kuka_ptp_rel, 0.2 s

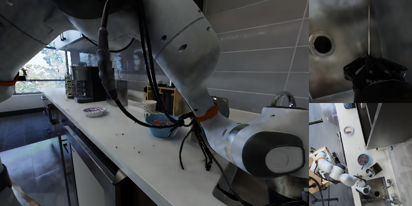R joints -51 49 -12 -94 -4 149 -115, 310 -637 37, -12 -19 -97, -86 51 1, 5. Camera -8 -443 433, 86 45 -23, 47 -88 3

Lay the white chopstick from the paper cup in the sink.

PTP_REL {A1 -0.07, A2 0.67, A3 0.05, A4 0.30, A5 0.03, A6 0.37, A7 0.06}
GRIP(0.0)
